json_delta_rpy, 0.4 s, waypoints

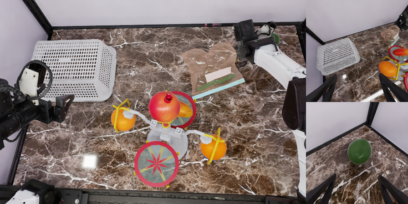R 586 -343 49, 54 -52 -66, -66 -75 5, 95. L 269 313 291, 75 -28 -59, -35 -94 0, 93. Camera -6 -5 850, 41 8 -91, 4 -100 -7

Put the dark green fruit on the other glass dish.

{"right": {"position": {"x": 12.3, "y": -16.0, "z": 13.7}, "rotation": {"roll": -1.6, "pitch": -4.2, "yaw": -3.3}, "grip": 1.00}, "left": {"position": {"x": 0.0, "y": -0.1, "z": 0.1}, "rotation": {"roll": 0.0, "pitch": -0.1, "yaw": -0.1}}}
